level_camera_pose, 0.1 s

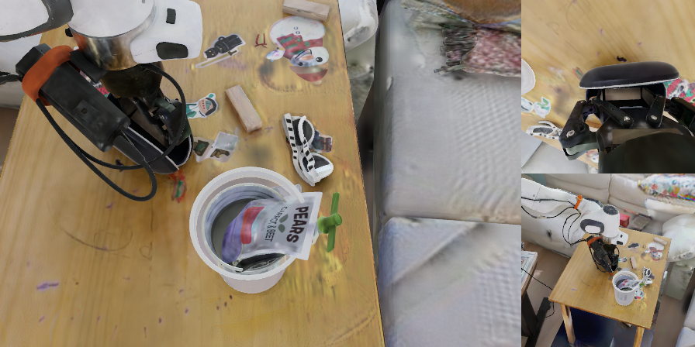R -154 516 340, -2 100 -1, -75 0 66, 88. Camera 535, 0 89 46, 100 0 0
R462629335498600499425500566088

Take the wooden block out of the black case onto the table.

R461630335500600500425500566089
